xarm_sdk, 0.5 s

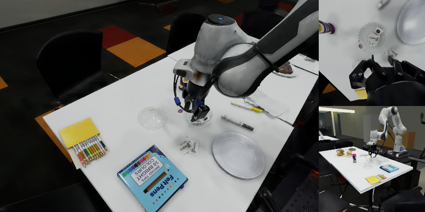R 533 129 94, 1 0 -100, -97 26 -1, 57. Camera 250 526 597, 53 -46 -71, -59 -80 7
arm.set_servo_cartesian([532.8, 129.1, 94.4, -179.3, 0.4, -105.1])
arm.set_gripper_position(549)

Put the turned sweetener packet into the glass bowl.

arm.set_servo_cartesian([473.6, 199.8, 90.5, -180.9, -0.1, -89.3])
arm.set_gripper_position(556)
